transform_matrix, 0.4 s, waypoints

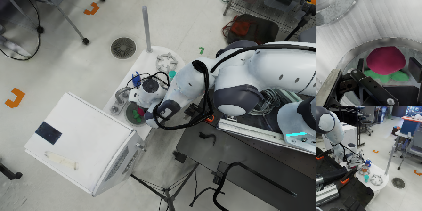R 586 200 -15, 12 13 -98, -92 39 -6, 72. Camera 355 393 1060, 15 -24 -96, -84 -53 0
matrix: -0.373 -0.921 0.116 0.586 -0.912 0.387 0.135 0.200 -0.169 -0.056 -0.984 -0.015; gripper: 0.072

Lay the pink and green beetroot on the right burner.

matrix: -0.365 -0.925 0.104 0.587 -0.917 0.377 0.130 0.202 -0.159 -0.048 -0.986 -0.019
